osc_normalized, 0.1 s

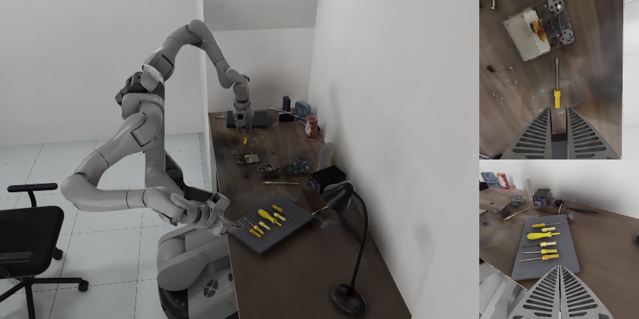R 287 -401 141, 66 35 -67, 47 -88 0, 0. L 425 374 94, 10 33 -94, -96 29 0, 27. Camera 122 -1543 1239, 12 82 -56, 99 -14 0

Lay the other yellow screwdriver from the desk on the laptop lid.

[0.000, 0.000, 0.000, 0.000, 0.000, 0.000, 1.00, 0.011, 0.019, -0.097, 0.000, 0.000, 0.000, 0.54]
